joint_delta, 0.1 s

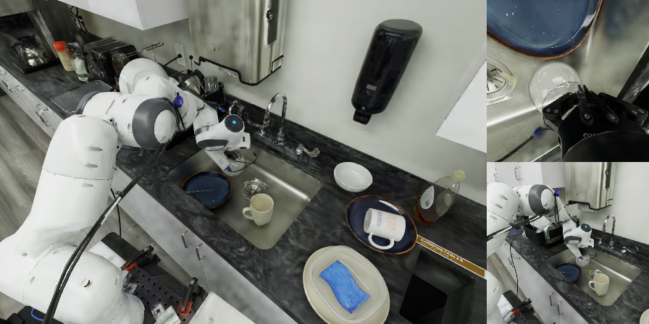R joints 14 46 -4 -97 61 155 -33, 723 153 -57, 31 39 -86, 11 89 45, 6. Camera 35 -391 744, 60 38 -70, 54 -84 0

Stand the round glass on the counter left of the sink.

R498497502495499501498494
